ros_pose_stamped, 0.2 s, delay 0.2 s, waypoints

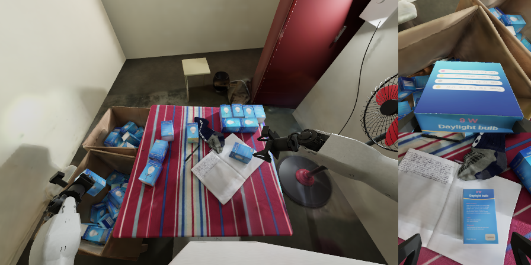R 491 -211 198, 28 60 -75, 90 -44 -1, 88. L 356 605 101, 60 35 -72, 69 -68 25, 66. Base. Head 0 57. Camera 160 62 830, 55 0 -84, 0 -100 0
right_pose: {position: {x: 0.4908, y: -0.2111, z: 0.1982}, orientation: {x: -0.794, y: -0.494, z: -0.297, w: 0.192}}
right_gripper: {position: 0.0877}
left_pose: {position: {x: 0.3563, y: 0.6048, z: 0.1012}, orientation: {x: -0.836, y: -0.398, z: -0.376, w: 0.031}}
left_gripper: {position: 0.0661}
base: {forward: 0.0000, left: 0.0000, turn_left: 0.000}
head: {pan: 0.000, tilt: 0.995}

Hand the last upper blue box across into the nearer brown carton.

right_pose: {position: {x: 0.4958, y: -0.2411, z: 0.1982}, orientation: {x: -0.802, y: -0.493, z: -0.287, w: 0.179}}
right_gripper: {position: 0.0887}
left_pose: {position: {x: 0.3563, y: 0.6048, z: 0.0512}, orientation: {x: -0.840, y: -0.407, z: -0.358, w: 0.032}}
left_gripper: {position: 0.0628}
head: {pan: 0.000, tilt: 0.997}
